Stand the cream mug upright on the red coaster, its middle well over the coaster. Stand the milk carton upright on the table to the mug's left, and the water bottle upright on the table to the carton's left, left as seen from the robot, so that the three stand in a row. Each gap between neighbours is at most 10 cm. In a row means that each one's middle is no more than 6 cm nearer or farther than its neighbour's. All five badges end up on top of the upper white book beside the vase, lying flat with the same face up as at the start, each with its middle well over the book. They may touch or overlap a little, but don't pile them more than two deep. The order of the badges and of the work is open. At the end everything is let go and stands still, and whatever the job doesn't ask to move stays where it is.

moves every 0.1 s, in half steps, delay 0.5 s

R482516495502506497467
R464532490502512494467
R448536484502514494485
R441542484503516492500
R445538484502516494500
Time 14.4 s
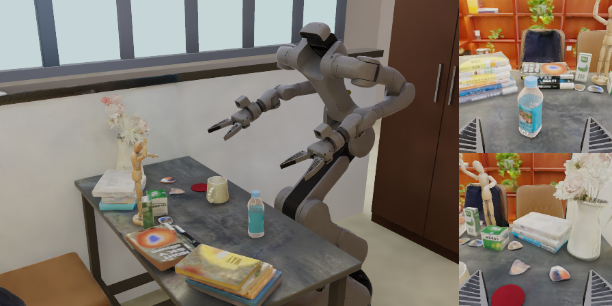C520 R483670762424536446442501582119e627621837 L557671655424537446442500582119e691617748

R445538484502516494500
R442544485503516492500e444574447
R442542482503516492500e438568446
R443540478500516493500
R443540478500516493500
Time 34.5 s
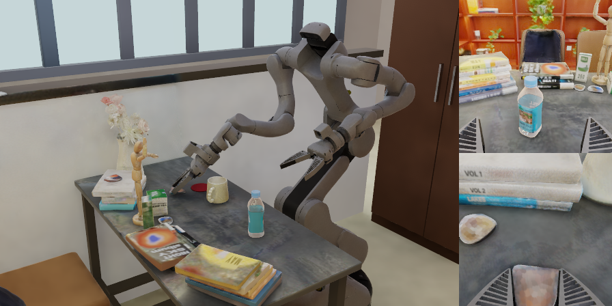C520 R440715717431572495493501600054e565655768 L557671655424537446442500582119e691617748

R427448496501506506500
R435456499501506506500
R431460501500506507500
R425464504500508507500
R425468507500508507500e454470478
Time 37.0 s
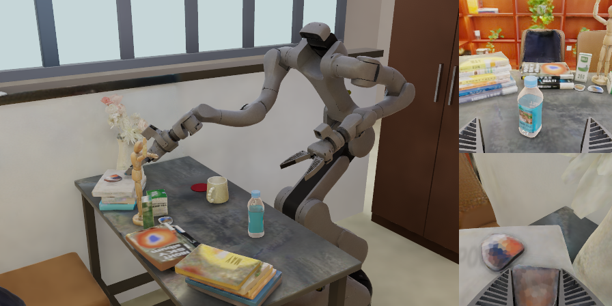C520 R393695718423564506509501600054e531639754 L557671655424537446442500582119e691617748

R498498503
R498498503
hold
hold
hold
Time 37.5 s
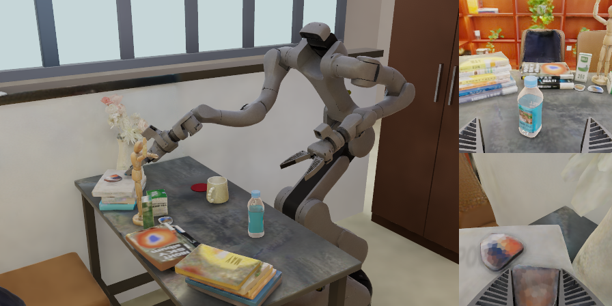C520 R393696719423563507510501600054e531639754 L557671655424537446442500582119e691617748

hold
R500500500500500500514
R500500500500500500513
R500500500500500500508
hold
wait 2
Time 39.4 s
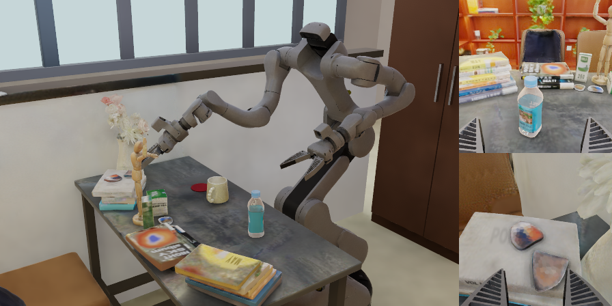C520 R406688714427567488483499599070e535646760 L557671655424537446442500582119e691617748

R514562493509468494500
R501550484503476495500
R497542483503484495500
R497532486502488497500
R496514492501494498500e470488530
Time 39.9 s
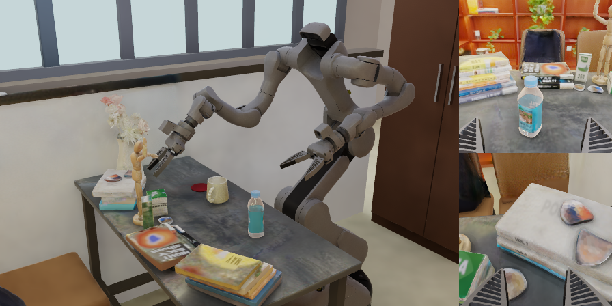C520 R420693705441574467451500587070e526653776 L557671655424537446442500582119e691617748

R493512495502496501500e470488530
R487512498502496501500
R495516494499494497500
R498512492
R495510497500496500500
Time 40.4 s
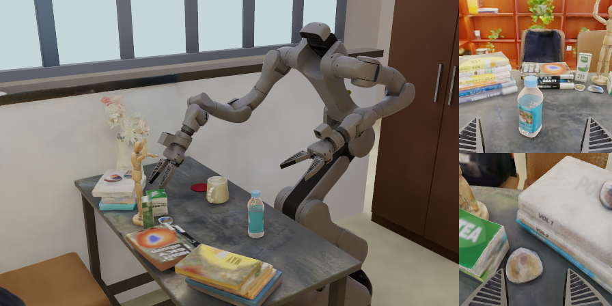C520 R423705700451577459436500577070e517652787 L557671655424537446442500582119e691617748

R499510494e482490516
R497510498503498499500e480488515
R491506499500498500500
R493504495
R499504497
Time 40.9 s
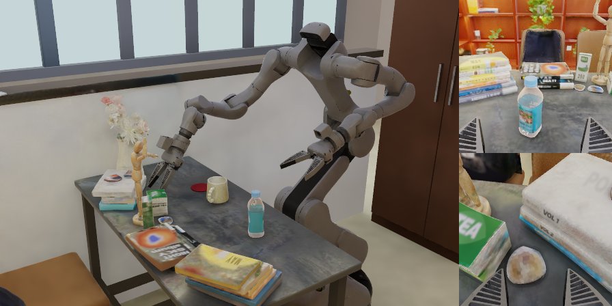C520 R422709698454578457432501574070e512650792 L557671655424537446442500582119e691617748

hold
hold
hold
R498504496503498499500
R495506494
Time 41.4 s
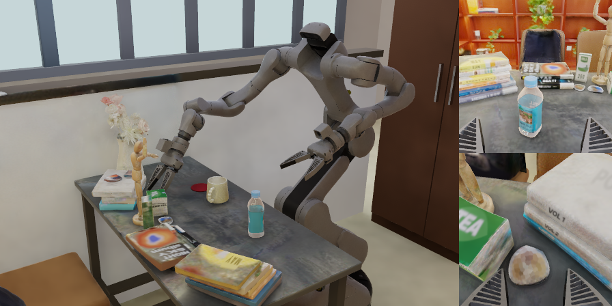C520 R422711697455578456431501572070e509648794 L557671655424537446442500582119e691617748

R493504493500496500500
R494506491
R491506496500498500500
R492504494501496498500e483486503
R492504494e482484505
R487498494
R496502492498498499500
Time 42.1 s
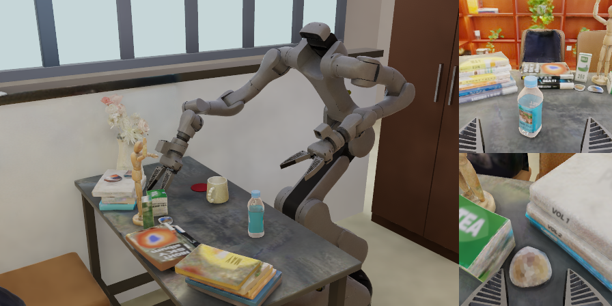C520 R421712696457579456429500571070e508647794 L557671655424537446442500582119e691617748

R502506489
R500508493
R501508491
R504506491500498500500
R503506495
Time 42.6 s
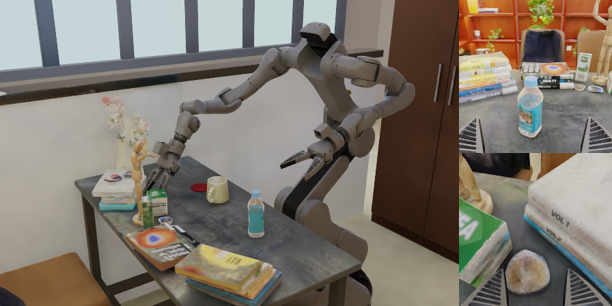C520 R420714695458579455428500569070e505644793 L557671655424537446442500582119e691617748

R501508498
R501512498
R503514499
R503512499
R503512499
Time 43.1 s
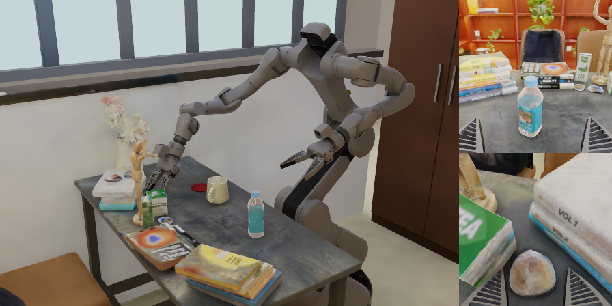C520 R420715693459579455427501568070e505644793 L557671655424537446442500582119e691617748

R504510501
R506506499
R506504499
R506504499
R506506499
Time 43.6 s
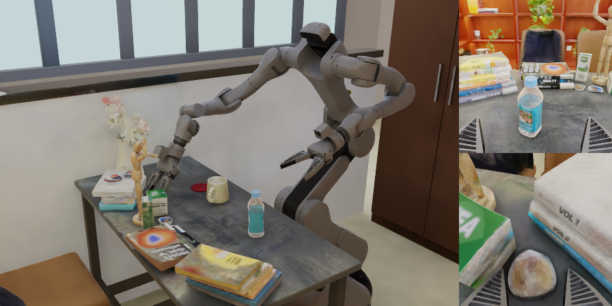C520 R419717693458579455427500568070e505644793 L557671655424537446442500582119e691617748

R506506499
R503504499
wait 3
R500500500500500500495
R500500500500500500495
R499500502500500500491
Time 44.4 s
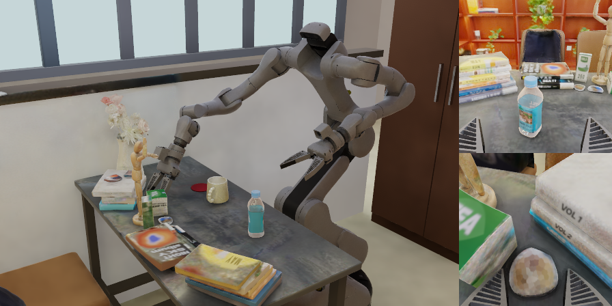C520 R420718693459579455427501568070e505644792 L557671655424537446442500582119e691617748

R499500502500500500491
R499500502500500500491
R501500503500500500491
R499500504500500500491
R499500504500500500491
R499500502500500500495
R499500502500500500495
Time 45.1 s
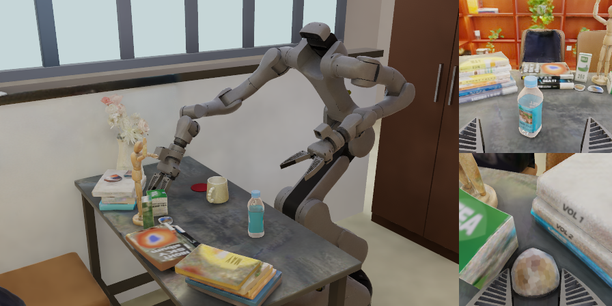C520 R420718693459579454426501568056e505644793 L557671655424537446442500582119e691617748

R499500502500500500495
R499500502500500500506
hold
hold
R502482504
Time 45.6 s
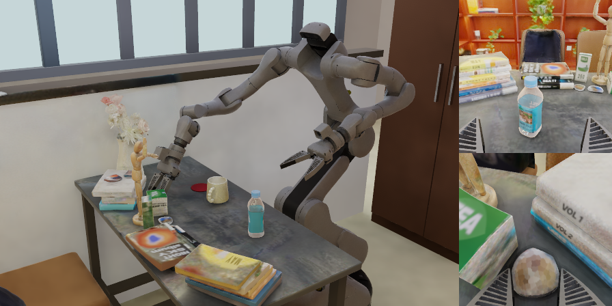C520 R420718693459579454426501568055e505645793 L557671655424537446442500582119e691617748

R504462508
R513442516
R520432528
R513438521503502499500
R503450507
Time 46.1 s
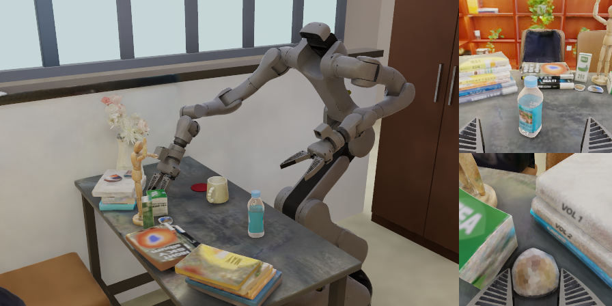C520 R420717693459579454427501568055e505644793 L557671655424537446442500582119e691617748

R502448494498502499500e481480496
R496440492e476474500
R461446500499508502500
R440456500499512502500
R442462497500512500500
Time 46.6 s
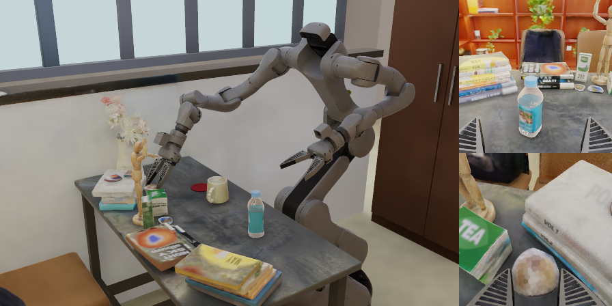C520 R420704699457579456428500569055e504644796 L557671655424537446442500582119e691617748

R436474498499514502500e471460478
R436486498499514502500e475462483
R433482503497514501500
R453482497497508501500
R467494495499508502500
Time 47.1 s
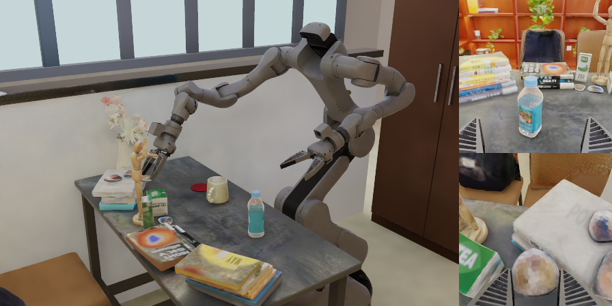C520 R414693699455579459433501574055e499637793 L557671655424537446442500582119e691617748

R475504495499508502500
R480508494499506502500
R488502492
R494502491
R498504492
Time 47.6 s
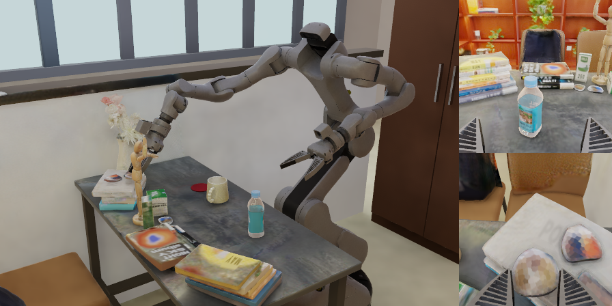C520 R401692701452580463440501580055e495631788 L557671655424537446442500582119e691617748

R497506493
R499508494
R501510496
R502510494
R501510496
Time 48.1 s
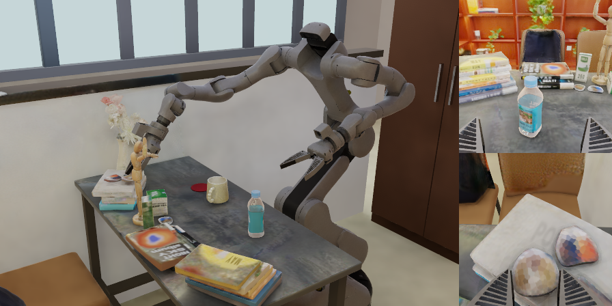C520 R397695701450579465444500583055e495630785 L557671655424537446442500582119e691617748

R502506494
R501502496
R501500496
R501500496
R501500496
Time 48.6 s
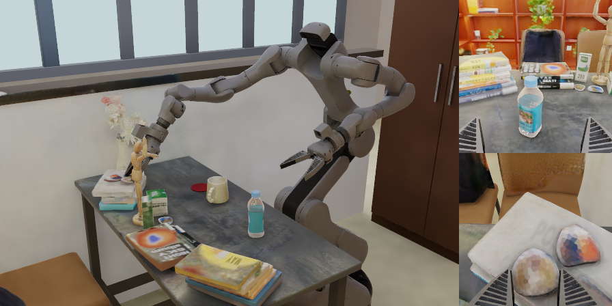C520 R397697701450579465444500583055e495630785 L557671655424537446442500582119e691617748

R501500496
R502498497
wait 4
R501500498500502500514
R501500498500502500513
R501500498498500499508
hold
hold
hold
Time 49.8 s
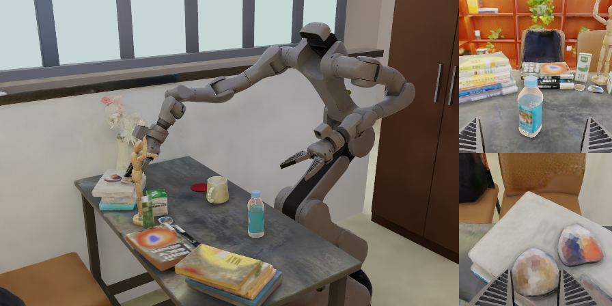C520 R397697700449579465444500583057e495631785 L557671655424537446442500582119e691617748

R508480503
R517458504
R537462489499490502506
R551472472498484503506
R542486478499488502500
R542490473499486502500
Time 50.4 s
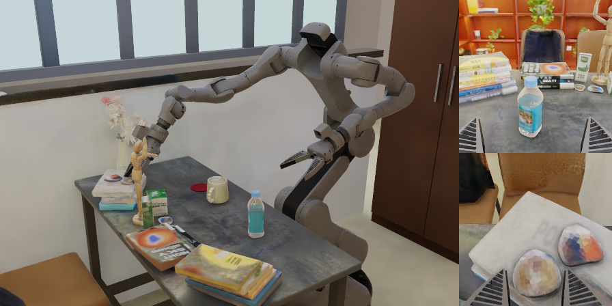C520 R397696700449579465444501583066e496631785 L557671655424537446442500582119e691617748

R551488464499484502500
R558490457498482503500
R559492456498482503500e498504518
R559492456498480503500e495500518
R544478457495482504500
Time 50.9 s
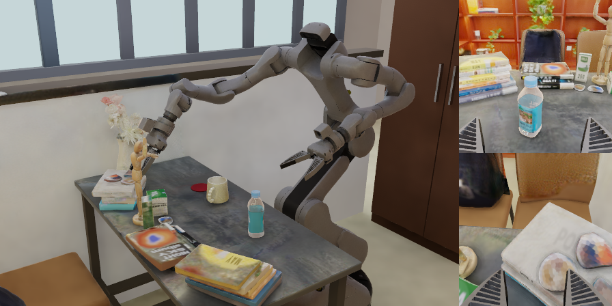C520 R406687695451577459438502578072e496633789 L557671655424537446442500582119e691617748

R544480453495482504500
R545486451495484507500
R547488449495484507500
R551500447497482505500
R547510445497480505500
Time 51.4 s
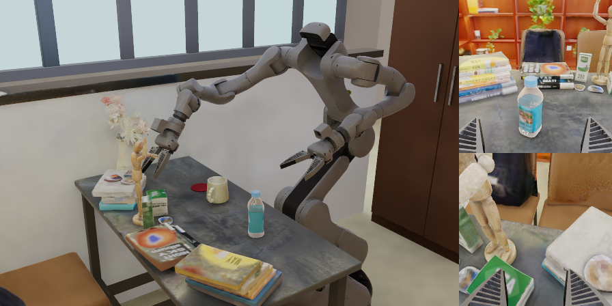C520 R419686685456575450427503569072e496634791 L557671655424537446442500582119e691617748

R543508444495482504500
R536514444495484504500
R533526445495484504500
R529528447495484504500
R521534449497486505500
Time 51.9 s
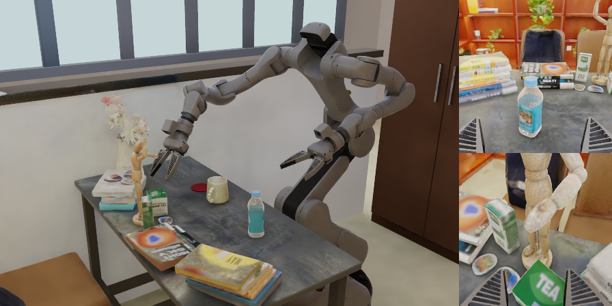C520 R433684671463571440416503555072e497636791 L557671655424537446442500582119e691617748

R515542450497488505500
R515544450495488504500
R512544455495490504500
R507540461498492503500
R505534467498492503500
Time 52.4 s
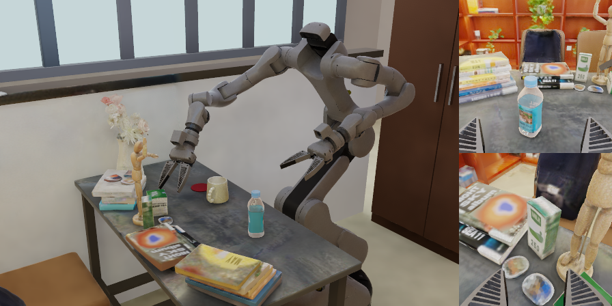C520 R443691657471568432409503542072e499637789 L557671655424537446442500582119e691617748

R502526472498494503500
R501518481
R501512484499496502500
R500512486
R498512489501496503500
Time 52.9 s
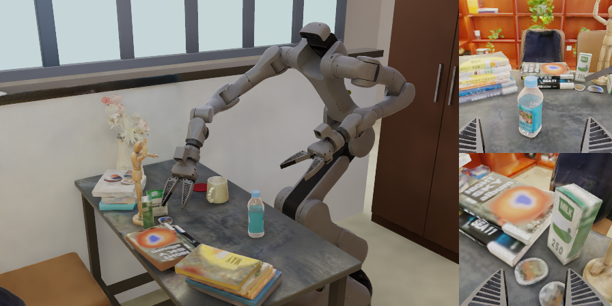C520 R447703647476565428406502533072e503638783 L557671655424537446442500582119e691617748

R500510490
R498506492
R500506490
R500506490501496503500
R500506493
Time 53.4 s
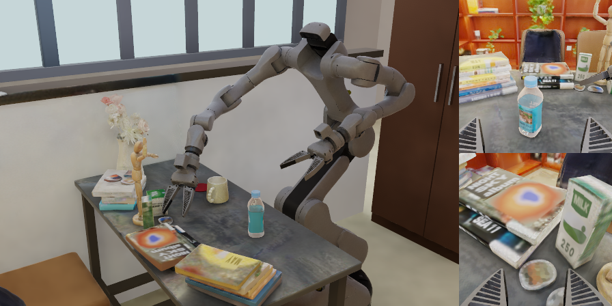C520 R448708643478564427405502530072e505639779 L557671655424537446442500582119e691617748

R496502495
R498502496
hold
hold
R497498501
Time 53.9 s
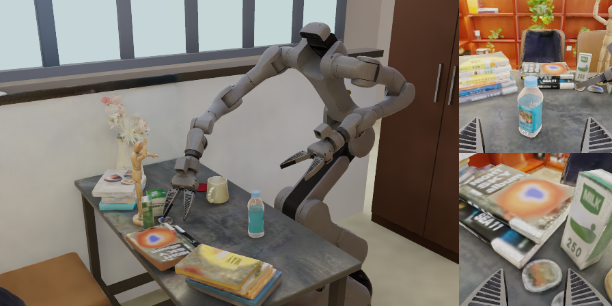C520 R449711641479564426404502528072e506639776 L557671655424537446442500582119e691617748

R497498501
hold
hold
hold
hold
R498502496
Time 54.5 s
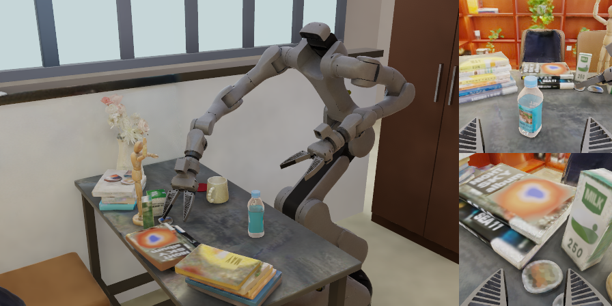C520 R449712640479564426404501528072e506638775 L557671655424537446442500582119e691617748

R497506493
R497506491
R498506492
R498506492
R497508491497498501500
R498504492
R496504495
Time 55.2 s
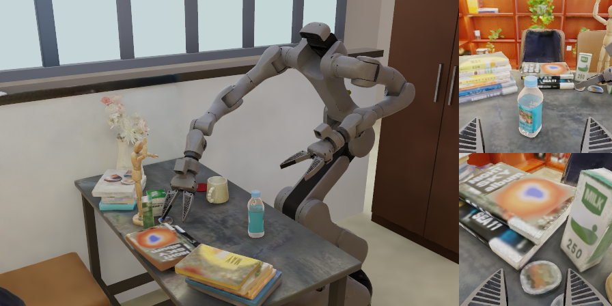C520 R448712640479564426404501528072e507638774 L557671655424537446442500582119e691617748

R495506497
R492508497
R495506497
R497506498
R498510499
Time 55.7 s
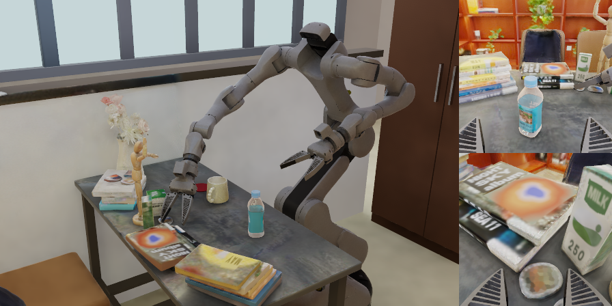C520 R448714638480563425404501527072e508638771 L557671655424537446442500582119e691617748

R498512499
R499506497
R499504497
R501504498
hold
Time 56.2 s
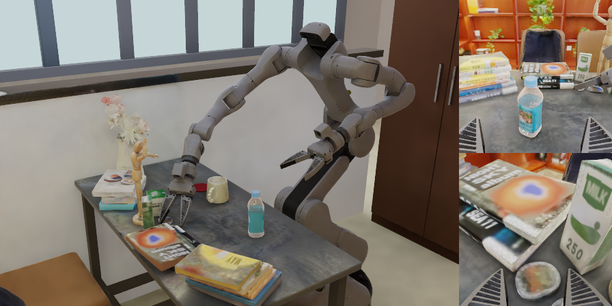C520 R446716638480563425404501527072e509637769 L557671655424537446442500582119e691617748

hold
hold
hold
hold
hold
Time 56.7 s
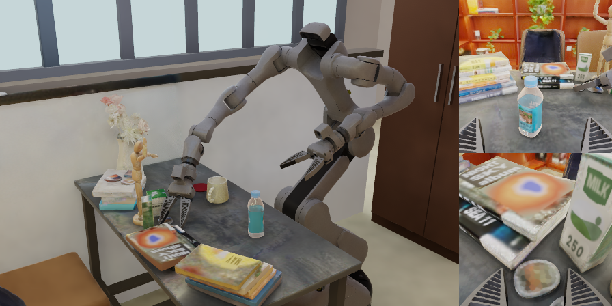C520 R446717638480563425404501527072e510637768 L557671655424537446442500582119e691617748

hold
R499504502503500499500
R499506502
R500500500500500500500
R500500500
R501492503
R499492502
R499498504
R499502504
R499502504
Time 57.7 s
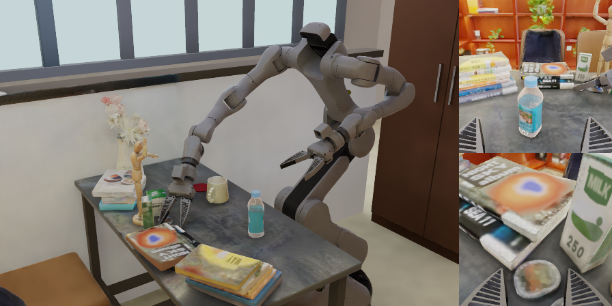C520 R446718637480563425404501527072e510637767 L557671655424537446442500582119e691617748

hold
hold
hold
hold
hold
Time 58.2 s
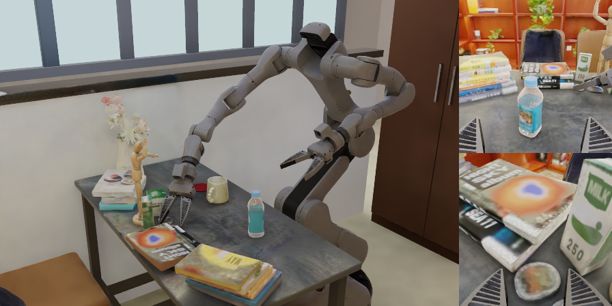C520 R446716637479563425404500526072e510637768 L557671655424537446442500582119e691617748

R500502500501500498495
R500502500500500500495
R501500498500500500491
R499498497500500500491
R498502499500500500491
R499502497500500500491
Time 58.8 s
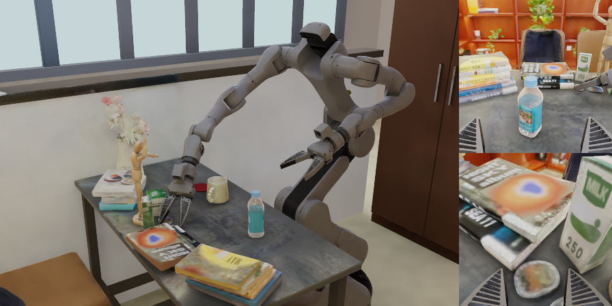C520 R446717638480563425404501527071e509637769 L557671655424537446442500582119e691617748

R501498496500500500491
R499498497499500502491
R499498497499498502495
R501498498500498500495
R500500500500500500495
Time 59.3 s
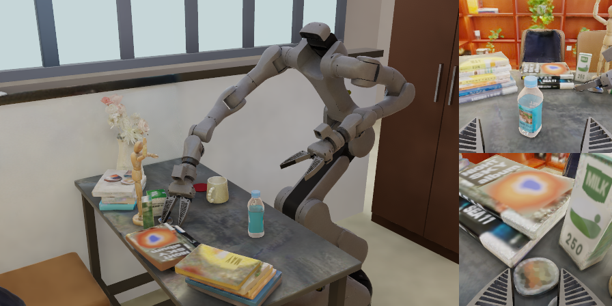C520 R446718638480564426404501527053e510637768 L557671655424537446442500582119e691617748

R498498499500500500506
hold
hold
hold
hold
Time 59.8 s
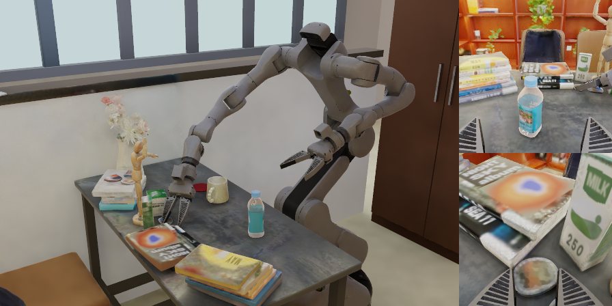C520 R446718638480564426404501527051e510637768 L557671655424537446442500582119e691617748

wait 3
R503492502
R504482505
R504478508
R505482511
R503484517
R501484523
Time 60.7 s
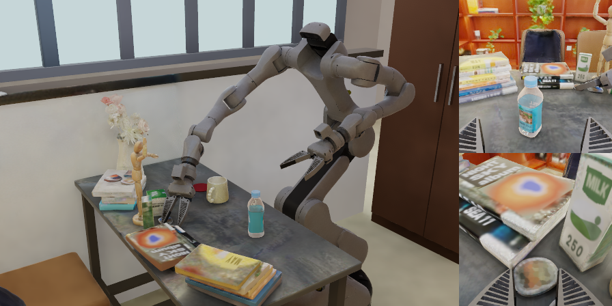C520 R446717638480564426404501527051e510637768 L557671655424537446442500582119e691617748

R501484527501504498500
R502484528
R504486527
R502488528
R488458543501508498500
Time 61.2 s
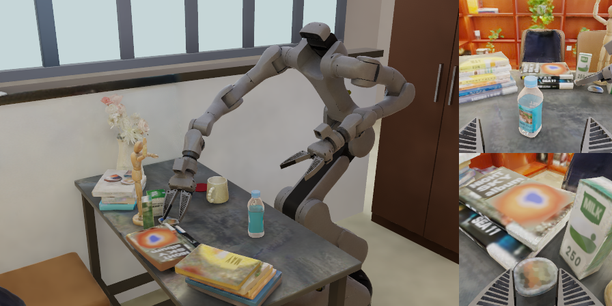C520 R447710639480563425403500526051e506637774 L557671655424537446442500582119e691617748

R474432560501512498500
R460426569503516499500
R452434574503518499500e490502539
R453458565503520499500e501510527
R458488558504520498500
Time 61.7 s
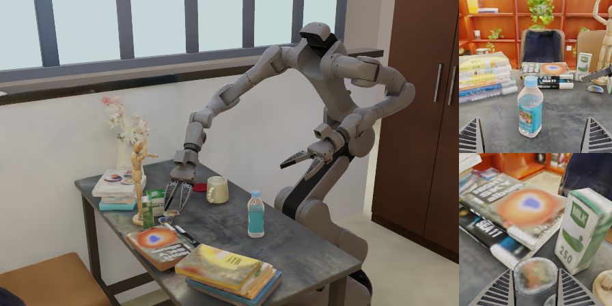C520 R448705643479563425404501527051e503638781 L557671655424537446442500582119e691617748

R459490552501520498500
R473494532501514498500
R473506532504514498500
R454502539501522498500
R447502546501526498500
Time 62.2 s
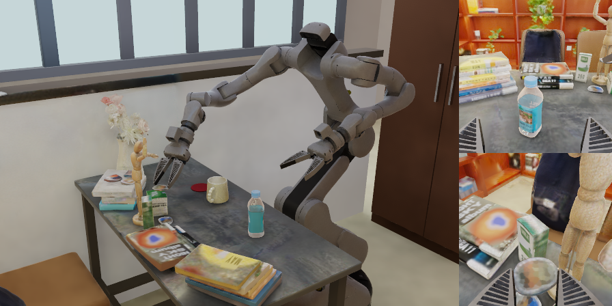C520 R436685659467563430410501543051e499637791 L557671655424537446442500582119e691617748

R449510543501524498500
R447512542501524498500
R446512540499526497500e515510479
R443512534499524497500e512506475
R445520535502522497500
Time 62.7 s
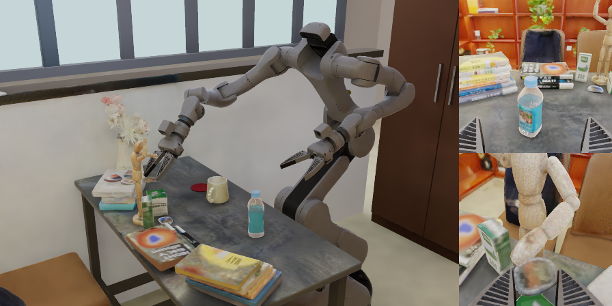C520 R424681668455563437419500558051e499638792 L557671655424537446442500582119e691617748

R436514536501522498500
R455500520499514502500
R454504517499512502500
R438508523500514500500
R430510525500516500500
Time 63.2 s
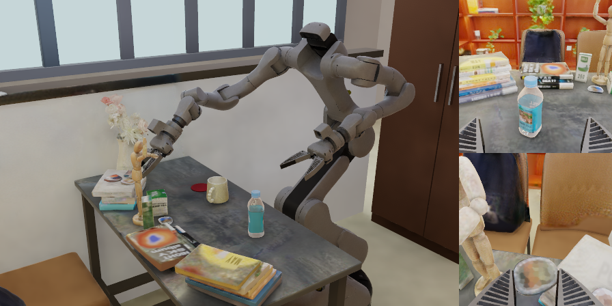C520 R409683678444564448433501574051e501639788 L557671655424537446442500582119e691617748

R457502514499510502500
R457506510499506502500
R443514512502508501500
R438512516502510501500
R458502508499506502500
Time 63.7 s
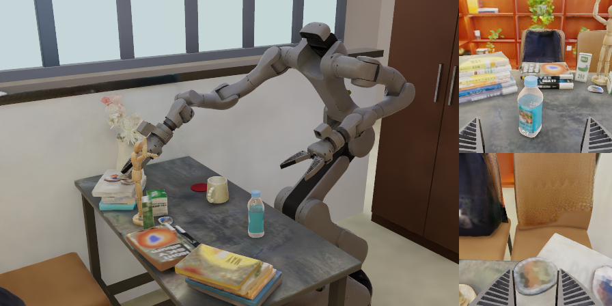C520 R395686684438565456443501582051e501637783 L557671655424537446442500582119e691617748

R469508506
R472516505500504500500
R474516506
R482508502
R489508502
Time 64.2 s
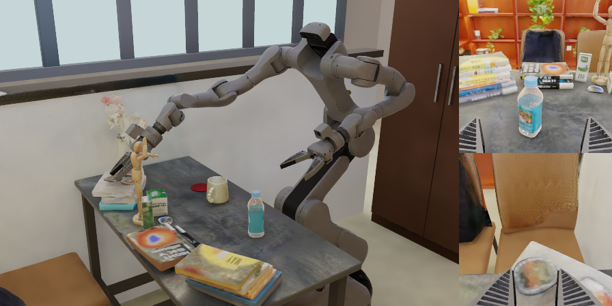C520 R383689687435564461449501586051e499631777 L557671655424537446442500582119e691617748

R494510501
R494510501
R494510501
R496510502
R496510502
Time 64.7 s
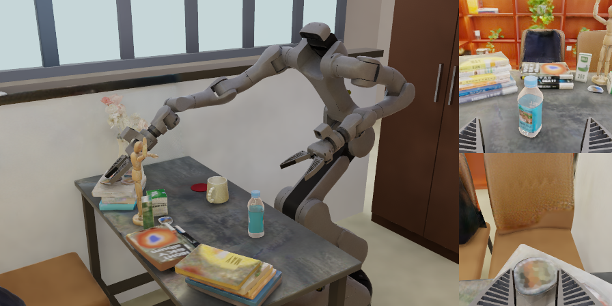C520 R378693689434565462450501587051e499628773 L557671655424537446442500582119e691617748

R496510502
R497504501
hold
hold
R498500503
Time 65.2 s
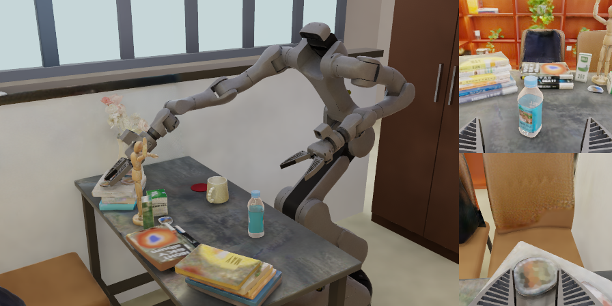C520 R378696688434565462451501587051e499627771 L557671655424537446442500582119e691617748

R498500503
R498500503
R497502505
R498502503
hold
hold
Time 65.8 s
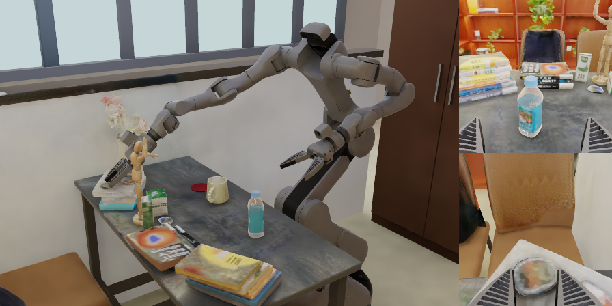C520 R378697688434564461450501587051e500627771 L557671655424537446442500582119e691617748

hold
R500500500500502500514
R500500500500502500514
R501500498500500500509
hold
